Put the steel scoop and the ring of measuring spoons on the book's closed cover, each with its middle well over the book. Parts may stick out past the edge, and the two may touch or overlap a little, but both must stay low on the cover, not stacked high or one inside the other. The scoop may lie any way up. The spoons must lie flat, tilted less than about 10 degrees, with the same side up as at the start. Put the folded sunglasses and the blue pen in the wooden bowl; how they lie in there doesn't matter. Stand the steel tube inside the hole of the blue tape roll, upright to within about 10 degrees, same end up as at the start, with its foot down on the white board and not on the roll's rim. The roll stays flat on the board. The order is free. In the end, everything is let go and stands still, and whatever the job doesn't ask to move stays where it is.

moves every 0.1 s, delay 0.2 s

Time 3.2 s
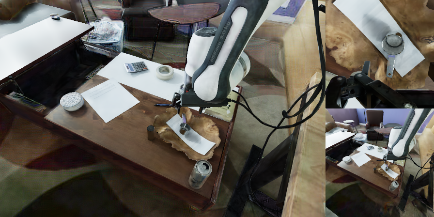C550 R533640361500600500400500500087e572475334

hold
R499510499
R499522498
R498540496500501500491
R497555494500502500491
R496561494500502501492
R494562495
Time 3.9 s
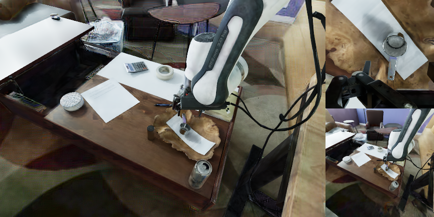C550 R533645361501600500400501501082e570480334

R494551498
R493540500
R492528500
R492520500
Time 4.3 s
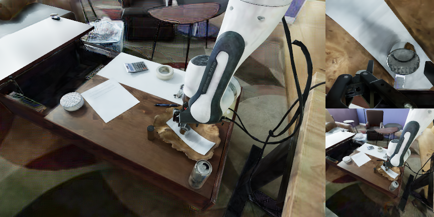C550 R534661360501600501400501501077e568494335

R492511500
R494506499
R495502498
R496500498
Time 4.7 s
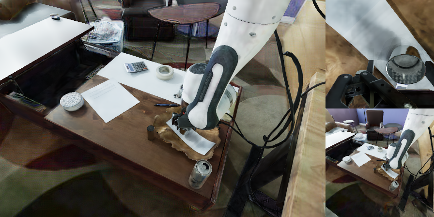C550 R533667360501600501400501501077e567501335

R497500498
R498500497
R498500497
R499500498
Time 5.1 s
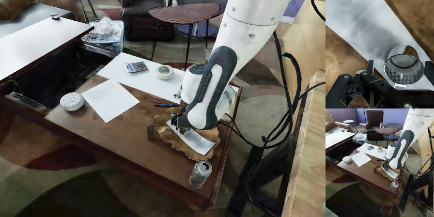C550 R532668360500600501400500501077e567502335

hold
hold
hold
hold
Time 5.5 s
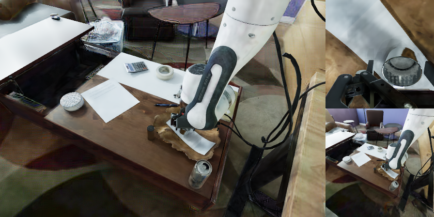C550 R532668360500600501400500502077e567502335

hold
hold
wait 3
R500500500500499499460
R500500500500499499460
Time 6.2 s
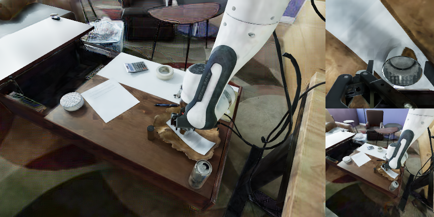C550 R532668360500600500400500503077e568502336

R501500500500499499460
R501500500500499499460
R501500500500499499460
R501500500500499499460
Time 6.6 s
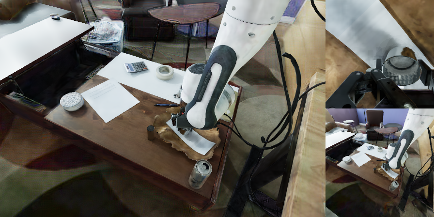C550 R532668360500600500400500503054e568502336

R501500500500499499460
R501500500500500499460
hold
hold
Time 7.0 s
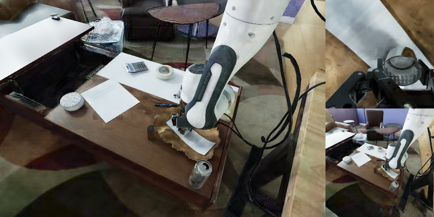C550 R532668360500600500400500502053e568502336

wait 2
R501494500
R501488500
R502477501
R504465501
R510455505
R516448507
R517457505
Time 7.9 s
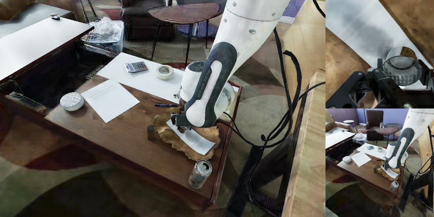C550 R531665360499600501400499502052e568499336

R516468501
R513480498
R511487497
R509490497
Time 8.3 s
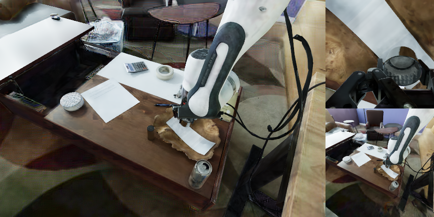C550 R532656363500600501400500502052e569491336

R507490498
R505490499
R502492500
R501495500
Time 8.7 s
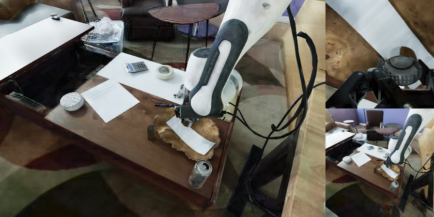C550 R535655362501600501400501502052e569489336

R500498499
R499501498
R499502498
R498502499
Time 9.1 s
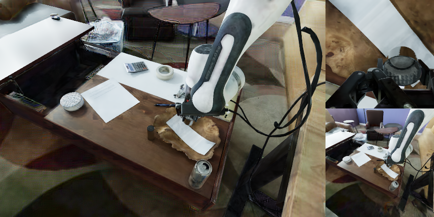C550 R535652362501600500400501502052e570486336

R498502500
R499502501
R499502502
R499502502
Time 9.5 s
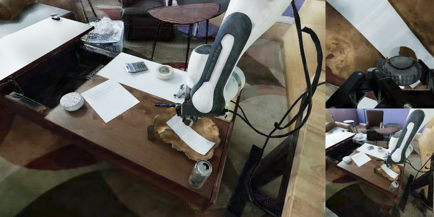C550 R535652362501600500400501502052e570486337

R499502502
R499502501
R499502501
R499502501
R499502501
R499502501
R499502501
R499502501
R510502507500495500490
R522501512500490500490
R541500522500482500490
R557498528500476501490
R570496532500472501490
R577494533499469501490
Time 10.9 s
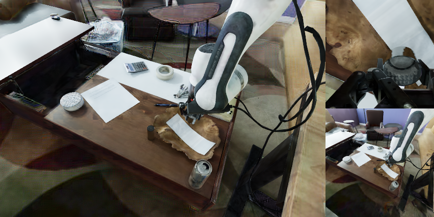C550 R541654367501600500400501491052e572487341

R578492532499467501490
R576489530499466501490
R574488529499467501490
R573487529500467501490
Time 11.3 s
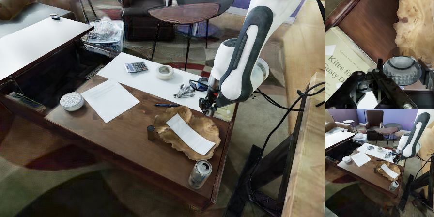C550 R564655379501600500408501461052e584487357

R555499521500474501490
R539511513500481501490
R517517503500488501490
R503522497500493501490
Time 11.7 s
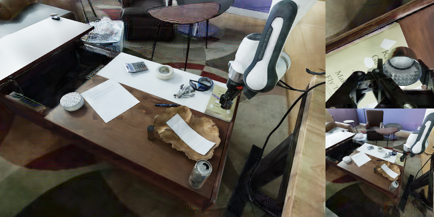C550 R586655389501600500424501436052e597487369

R496521496501496501490
R495518498501497501490
R495512499501497501490
R496506500
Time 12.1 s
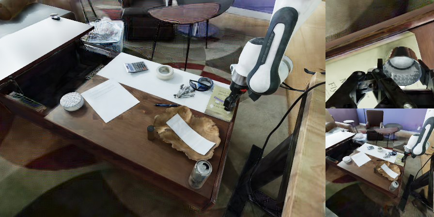C550 R590660389501600499428500431052e600492371

R496502500501498501519
R496501500501499501519
R496501500501499501519
R496501500501499501513
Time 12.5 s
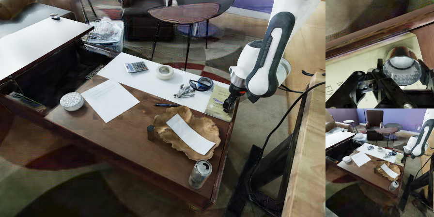C550 R590663389501600499428500430055e600494372

R497501499
R499501498
hold
hold
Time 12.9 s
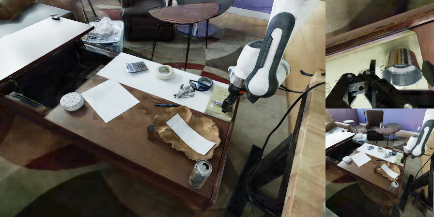C550 R588663390500600500429500429072e600494372

hold
R501499501
R501499501
hold
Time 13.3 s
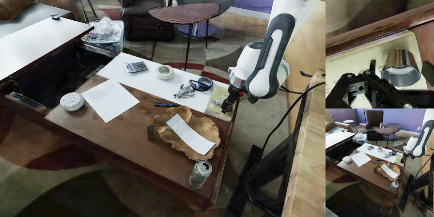C550 R588663389500600500429500430072e599495371

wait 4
R499486501
R499474502
R490459514
R483447523
R472451538498501499495
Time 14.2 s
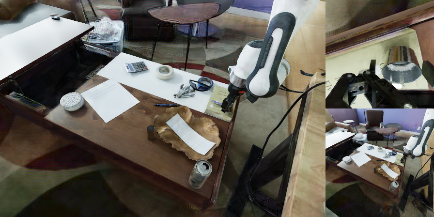C550 R587661391499600501429500430072e599493371

R464459549497502499495
R457470557497502499491
R455480563497503499500
R453486564497503499493
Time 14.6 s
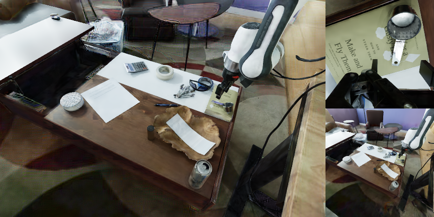C550 R578649403499600503429502430066e601483370

R452490565497503500500
R453495561497503500495
R455499558496502501500
R463504547496501501500
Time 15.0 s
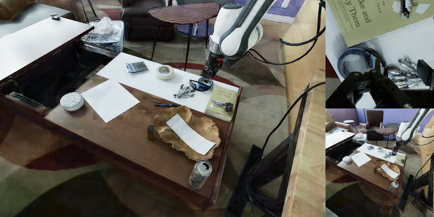C550 R564641424501600503427503432059e602483371

R470506538496501502500
R481508523496500502500
R489508512496500502500
R495507504495500501500
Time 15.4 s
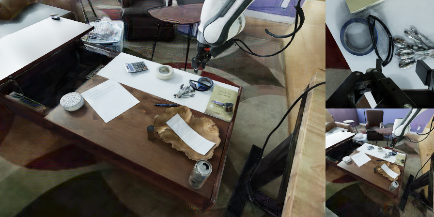C550 R554639438502600504426504433056e601490372

R497505500495500501500
R498503499495500501500
R498502498496499502500
R498501498497499502500
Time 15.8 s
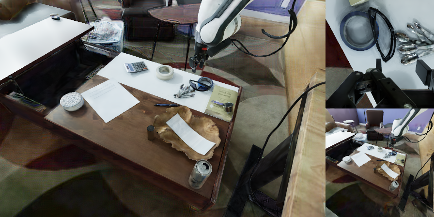C550 R552641440502600503425503434056e601494372

R500501499
hold
hold
hold
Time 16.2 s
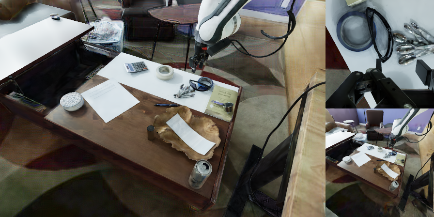C550 R552641440500600501426500433056e602494373

hold
hold
hold
hold
